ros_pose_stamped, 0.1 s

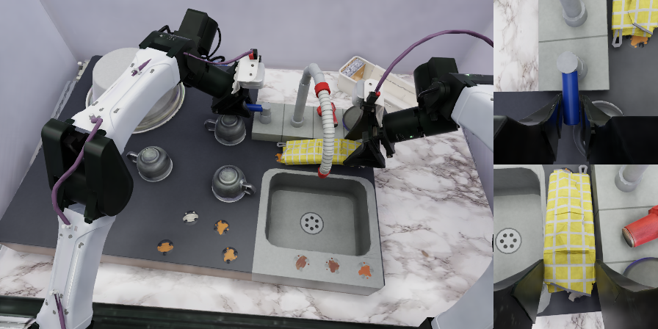R 385 -209 144, 15 80 -58, 99 -16 3, 57. L 492 7 148, 2 -81 -59, -98 11 -19, 17. Camera 3 1 695, 52 1 -85, 1 -100 0
right_pose: {position: {x: 0.3846, y: -0.2092, z: 0.1443}, orientation: {x: -0.675, y: -0.579, z: -0.356, w: 0.286}}
right_gripper: {position: 0.0575}
left_pose: {position: {x: 0.4923, y: 0.0075, z: 0.1476}, orientation: {x: 0.561, y: -0.691, z: 0.361, w: 0.278}}
left_gripper: {position: 0.0172}

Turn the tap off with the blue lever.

right_pose: {position: {x: 0.3782, y: -0.2107, z: 0.1275}, orientation: {x: -0.688, y: -0.573, z: -0.338, w: 0.291}}
right_gripper: {position: 0.0164}
left_pose: {position: {x: 0.5104, y: 0.0017, z: 0.1504}, orientation: {x: 0.537, y: -0.704, z: 0.393, w: 0.247}}
left_gripper: {position: 0.0000}
